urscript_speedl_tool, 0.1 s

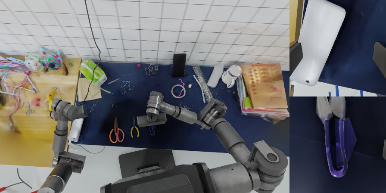R 38 1234 218, 1 100 0, 99 -1 14, 79. L -378 1185 241, 0 100 0, 98 0 21, 61. Camera 1287, 0 95 30, 100 0 0

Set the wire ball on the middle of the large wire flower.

speedl(in_tool([0.000, 0.000, 0.000, 0.00, 0.00, 0.00]), a=5) # right
rq_move(1) # right
speedl(in_tool([0.000, 0.000, 0.000, 0.00, 0.00, 0.00]), a=5) # left
rq_move(64) # left
